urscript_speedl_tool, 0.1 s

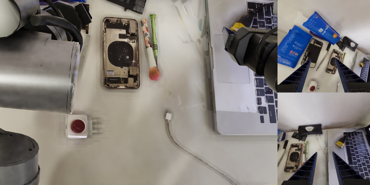R 337 564 272, -7 72 69, 100 5 5, 45. L 14 575 248, 13 82 56, 81 -42 42, 74. Camera 708, 26 94 24, 96 -26 0

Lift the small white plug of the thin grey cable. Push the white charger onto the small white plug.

speedl(in_tool([-0.100, -0.066, -0.004, -0.04, -0.13, 0.08]), a=5) # right
rq_move(143) # right
speedl(in_tool([-0.096, -0.050, 0.020, 0.22, -0.26, -0.63]), a=5) # left
rq_move(73) # left
